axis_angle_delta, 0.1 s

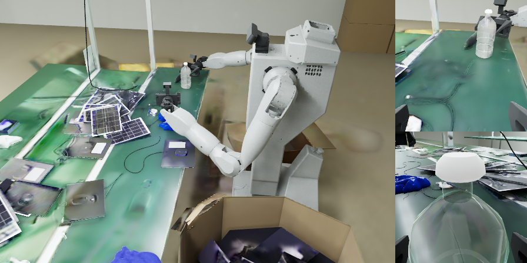R 563 -510 106, 50 87 -4, 87 -50 -1, 89. L 586 -76 166, 17 -98 -14, -98 -17 1, 89. Camera 178 1639 1114, 12 -82 -56, -99 -14 0

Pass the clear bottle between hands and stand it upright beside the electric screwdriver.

right position: -1.2 -2.1 0.4; rotation: -0.52 0.77 0.37 0.5; gripper: 9.0
left position: 0.0 0.0 0.0; gripper: 9.0
